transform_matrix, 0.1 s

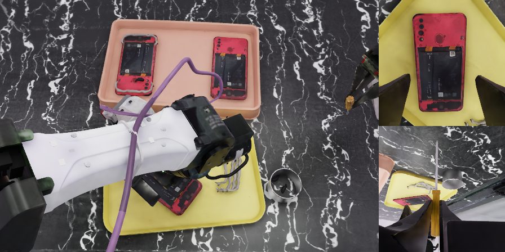R 320 -296 156, -12 16 -98, -83 -56 1, 10. L 226 50 61, 36 46 -81, 80 -60 1, 90. Camera -6 -7 710, 44 0 -90, 1 -100 0
right matrix: 0.549 -0.827 -0.117 0.320 -0.812 -0.561 0.157 -0.296 -0.195 0.009 -0.981 0.156; gripper: 0.010
left matrix: 0.486 0.797 0.358 0.226 0.649 -0.604 0.463 0.050 0.585 0.007 -0.811 0.061; gripper: 0.090

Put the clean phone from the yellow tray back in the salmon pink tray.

right gripper: 0.000
left matrix: 0.486 0.802 0.347 0.227 0.648 -0.597 0.472 0.054 0.586 -0.004 -0.810 0.045
